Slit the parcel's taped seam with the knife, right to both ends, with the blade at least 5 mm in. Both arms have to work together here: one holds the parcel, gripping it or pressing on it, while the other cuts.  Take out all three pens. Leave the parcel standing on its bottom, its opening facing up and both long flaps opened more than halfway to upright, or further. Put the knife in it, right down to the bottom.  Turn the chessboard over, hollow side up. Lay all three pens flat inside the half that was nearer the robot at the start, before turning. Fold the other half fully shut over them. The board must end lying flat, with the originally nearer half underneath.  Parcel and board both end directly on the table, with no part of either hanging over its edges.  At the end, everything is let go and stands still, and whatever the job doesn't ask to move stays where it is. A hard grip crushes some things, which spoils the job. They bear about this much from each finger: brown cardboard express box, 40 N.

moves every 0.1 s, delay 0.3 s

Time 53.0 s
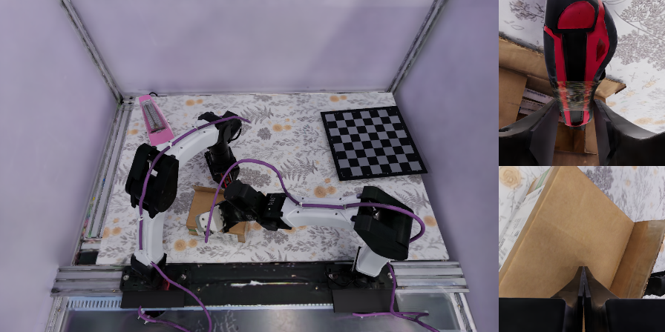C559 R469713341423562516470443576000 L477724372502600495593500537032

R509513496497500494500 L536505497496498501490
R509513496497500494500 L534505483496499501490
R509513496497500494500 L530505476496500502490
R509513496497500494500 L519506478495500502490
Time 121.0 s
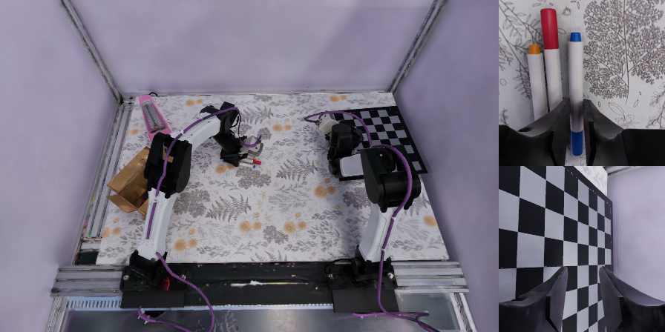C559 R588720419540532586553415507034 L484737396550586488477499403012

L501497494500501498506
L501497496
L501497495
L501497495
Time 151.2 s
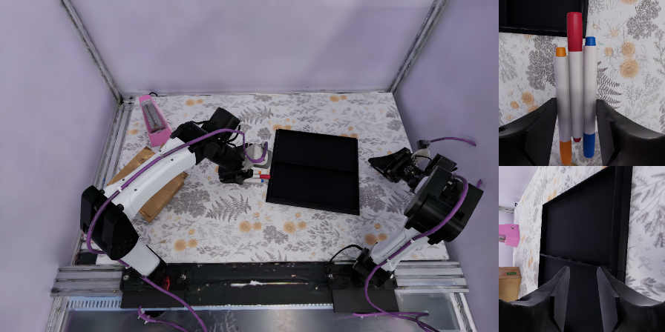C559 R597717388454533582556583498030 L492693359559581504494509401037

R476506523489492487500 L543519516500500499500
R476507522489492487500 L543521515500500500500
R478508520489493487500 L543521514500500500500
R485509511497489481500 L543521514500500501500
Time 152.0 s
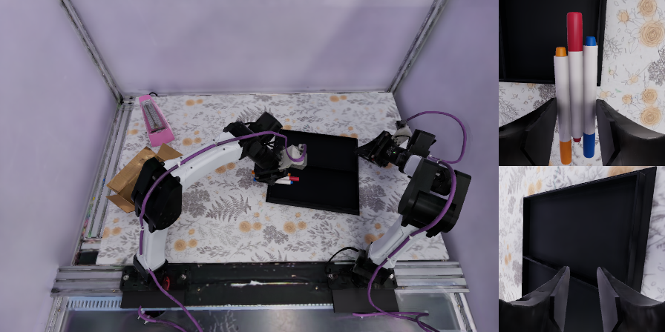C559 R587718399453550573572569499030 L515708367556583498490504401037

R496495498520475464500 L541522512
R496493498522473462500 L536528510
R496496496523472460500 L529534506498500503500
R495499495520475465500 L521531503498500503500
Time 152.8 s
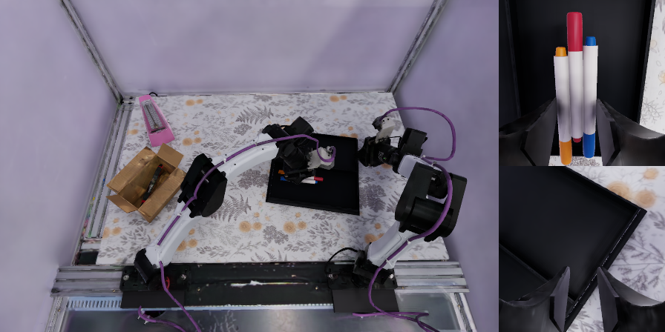C559 R588721399455554571588512547030 L537726376554584495487502401037

R475509522489483477500 L501523495
R476514516486484477500 L500520494
R476514513486484477500 L501515495499499502515
R477512512486484477500 L502512495499499501515
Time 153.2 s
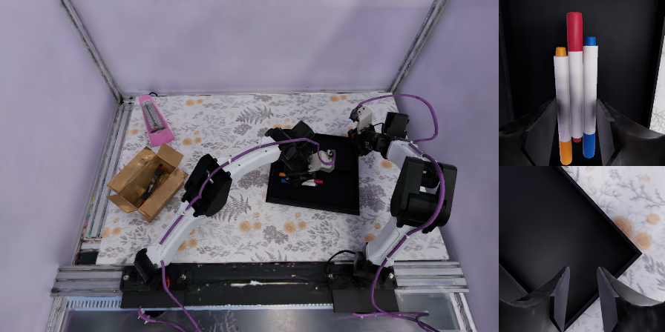C559 R579719408455562564576490564030 L538731376553584494487501401037

R478510510487483477500 L501511495499499501512
R479510510487482477500 L501512495
R480510508487482477500 L498496492499500503500
R480509507487481477500 L496478492499501503500
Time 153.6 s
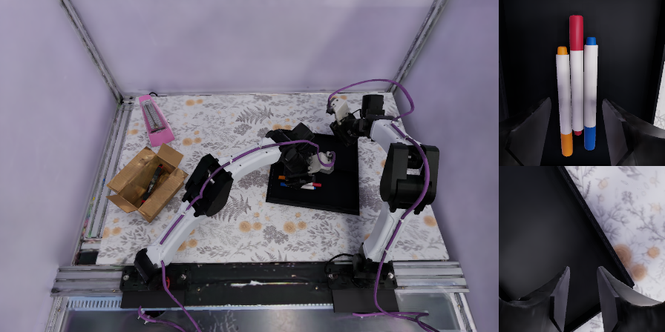C559 R571722417460576551562482576030 L538733376553584494488501401051

R482508503488482478500 L489463496500501501500
R485507501489483480500 L485450500502501498500
R489506497490485482500 L482446502503501496500
R490505497490486483500 L473440501504502495500
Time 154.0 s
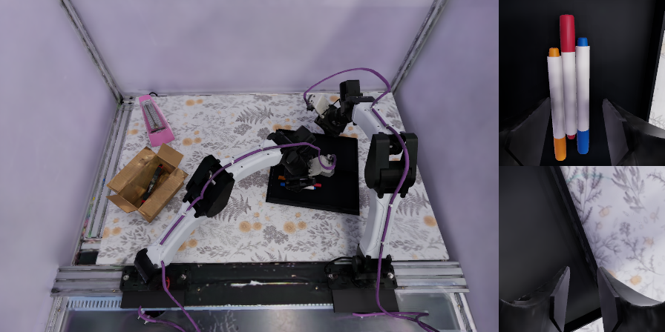C559 R564723425469586540544476586030 L538733374551586493488499401051

R489504498490486484500 L463439503504502495500
R488504499491485484500 L455445503503502496500
R491503494491488488500 L454451501502503497500
R496503487492492491500 L454457498501504497500
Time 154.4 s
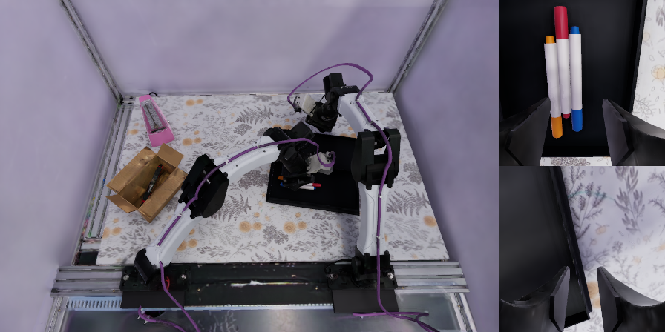C559 R559725430478592532529475592030 L534726373551586493487499401051

R500501484493495494500 L455459494500504497500
R501499486495497496500 L455459492499504497500
R500498489496497497500 L456457492499504497500
R500498490496498497500 L459458492499504496500
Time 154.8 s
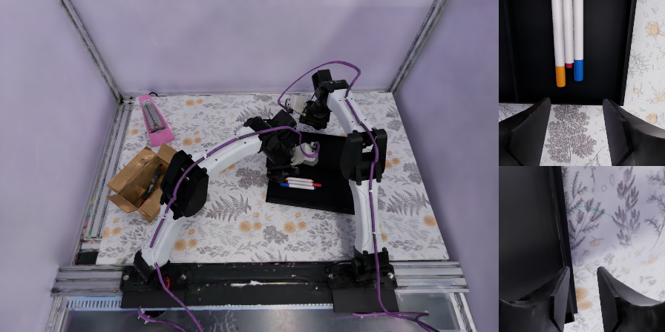C559 R556726432484595527518476595030 L520716374551586495488501401051

R499498491497498498500 L467466491499504497500
R498497495 L471470491499504497500
R497496498 L476473492500503497500
R497496500 L478474492500502496500
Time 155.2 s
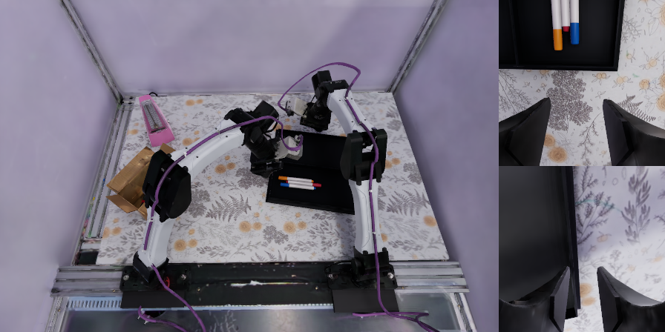C559 R557726430486596523516479596030 L509708375551586495488501401051

R498496501 L479474494500501496500
R500496502 L482474494500501495500
R500496502 L485475494500502496500
R500496502 L487477493500502496500
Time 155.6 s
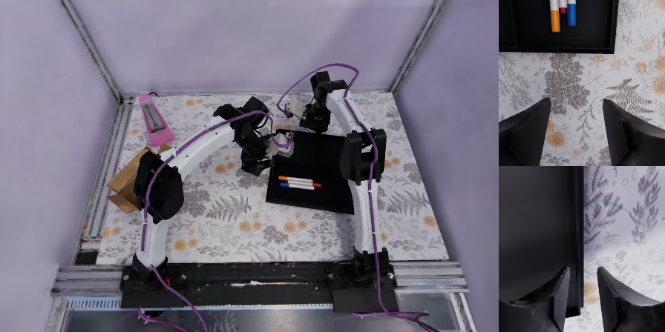C559 R557727428487597521514481597030 L502704374551586495488501401051

R500496502 L487478493500502496500
R500496502 L487477494501502496500
R500496502 L488476494501502495500
R500496502 L490478493501502496500
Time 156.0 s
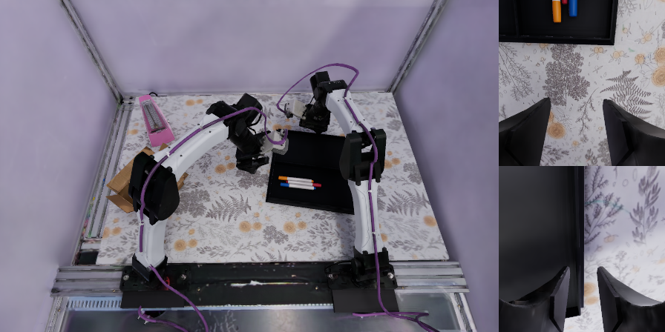C559 R557727428487597521514481597030 L499703375551586495489501401051

R500496502 L493481492500502496500
R500496502 L494483491500502496500
R500496502 L494484492499502496500
R500497501 L495484492500502496500
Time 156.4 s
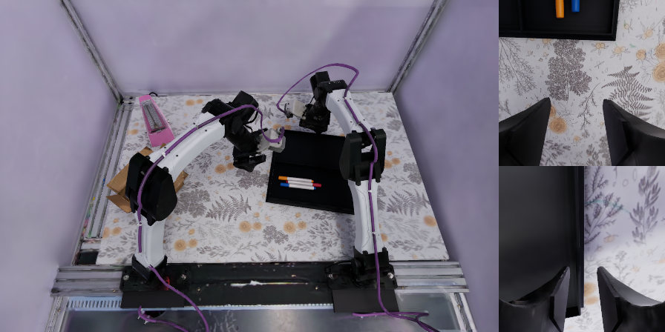C559 R557727428487597521514481597030 L497701375551586496489502401051

R500498501 L496484494500502496500
L498488495
L499496497
L500502499
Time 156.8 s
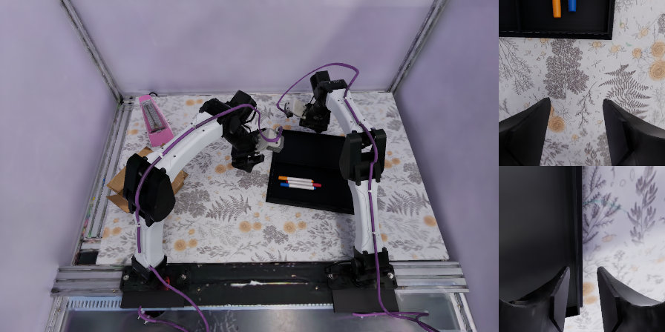C559 R557726429487597522514480597030 L496699374553585496489502401051

L500504501
L500504502
L500504502
L500504502
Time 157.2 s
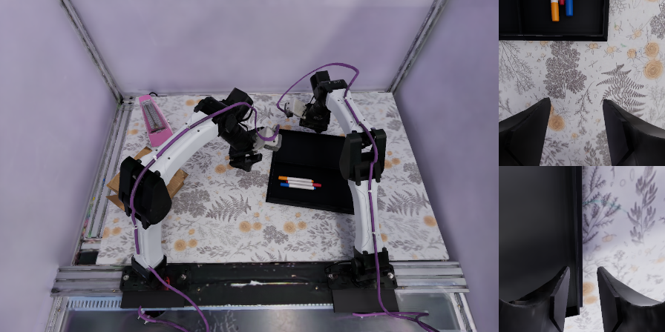C559 R557726429486597522514480597030 L496696373555583495487503401051

L501504502
L501503501
L501503501
L501503501
L501503501
R499510503501500500500 L501503501
R499518506502500500500 L501503501
R499524507503500500500 L501502501
R500525504
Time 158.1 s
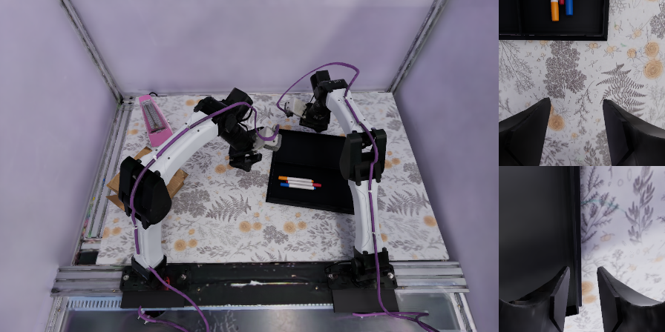C559 R556726429486596523514479597030 L496696373555583495487502401051

R501523501
R501518500499500500500
R501519497
R501519495497500500500
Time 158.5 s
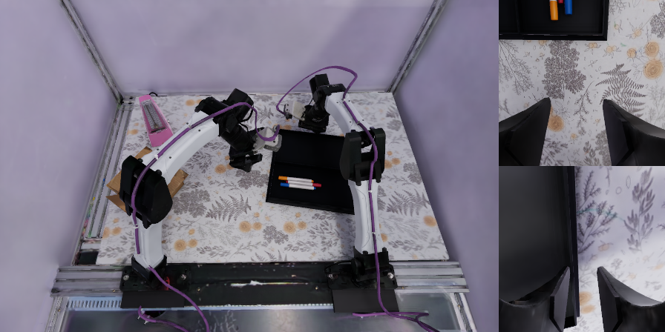C559 R556730431486595526514476596030 L496697373555584494487502401051

R501522493496500499500
R501523489495500499480
R501521488495500499480
R502520489495500499475
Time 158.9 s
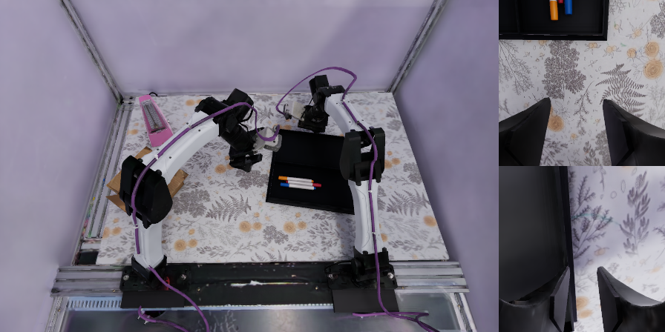C559 R556731432485595527515475596030 L496697373555584494487502401051

R502518492495500499489
R502515491495500499500
R501514492495500499500
R501514492495500499500
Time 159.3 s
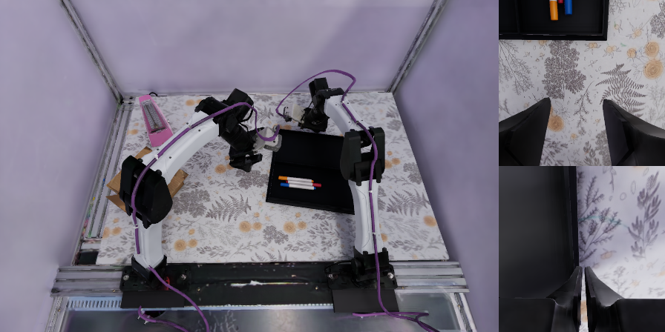C559 R556733431486595526514476596002 L496697373555584494487502401051

R502514492495500499500
R502514492496500499500
R502514492496500499500
R501513493496500499500
R501510495497501500500
R501510495497501500500
R501509495497501500500
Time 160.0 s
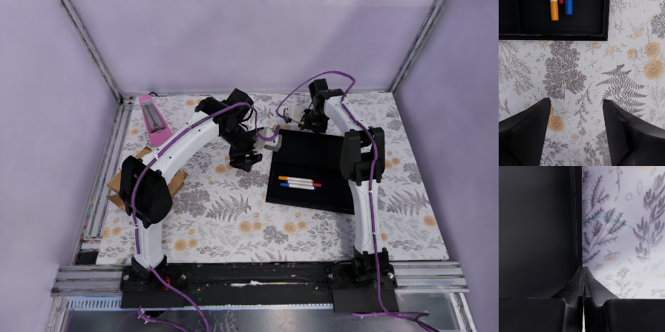C559 R556734430486596525514476596000 L496697373555584495487502401051

R500509495497501500500
R500508494497501500500
R500508495497500500500
R501507495497501500500
R500505495
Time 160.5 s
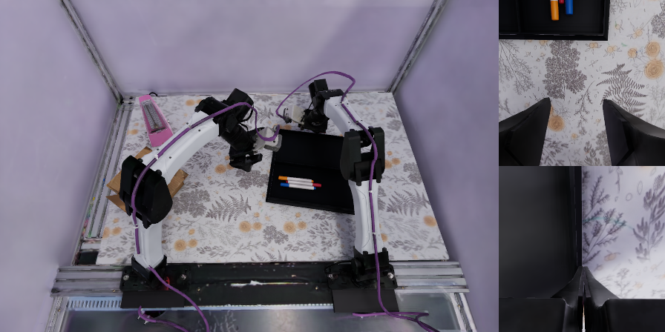C559 R556735431486596526514476596000 L496697373554584495487502401051

R500504495497500500500
R499503495
R500503495
R500502495
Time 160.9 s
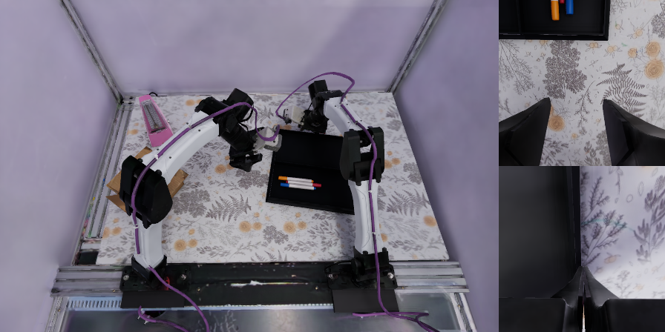C559 R556736431487596526514476596000 L496697373555584495487502401051

R500501496
R499499497
R499499497
R499499498
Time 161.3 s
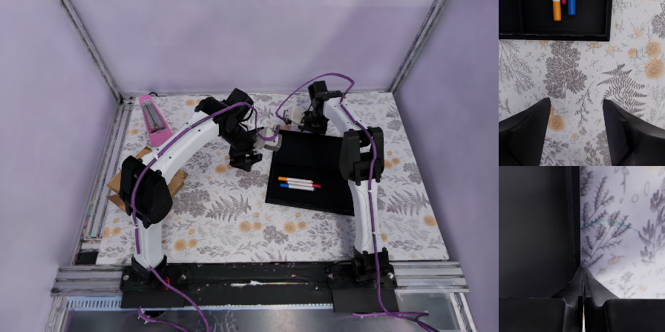C559 R557737430487596525514477596000 L496697373555584495487502401051

R499499499
R498498500
R498497502
R498497503
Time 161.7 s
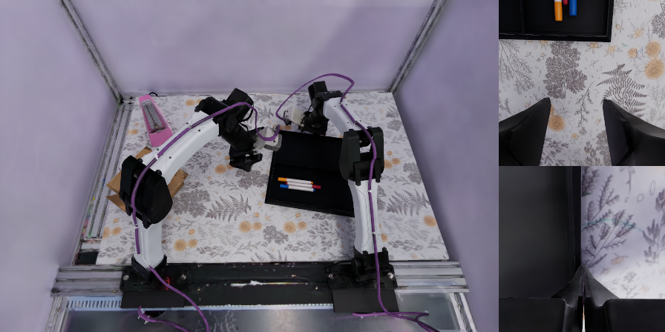C559 R557737429487596523514479597000 L496697373555584495487502401051

R499497503
R499497503
R499489502500500501500
R500481500
R500476500501501501514
R500472502503501500511
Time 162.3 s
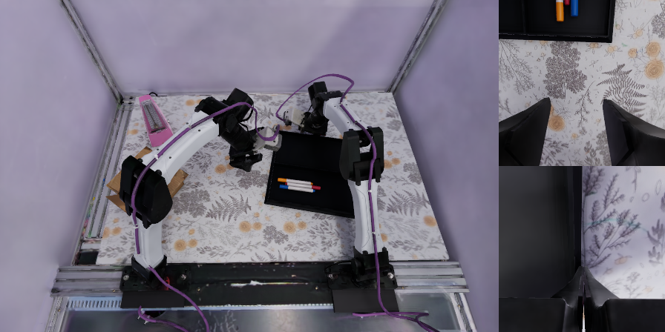C559 R557737429487597522514480597000 L496697373555584495487502401051

R500473500504502500529
R500473496505502500519
R501474499505502500514
R501475499505501500500
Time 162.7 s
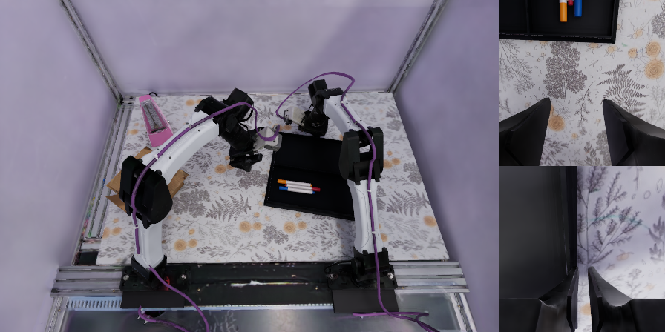C559 R557735427487597519515483597014 L496697373555584495487502401051

R500480506507501500500
R499485509509501500500
R499490509509501500500
R499492509508500500500
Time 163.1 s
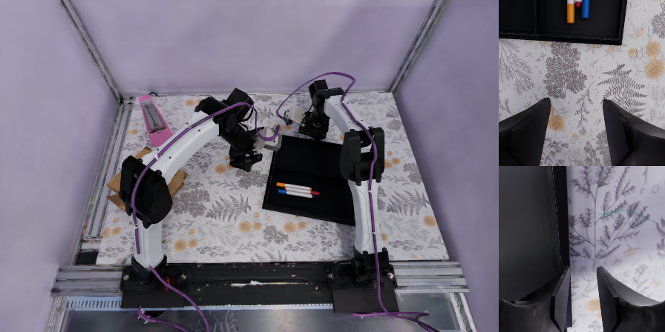C559 R557735426487598518516484597029 L496697373555584495487502401051

R499492508507500500500
R499492506506500500500
R500495505506500500500
R500496504505500500500
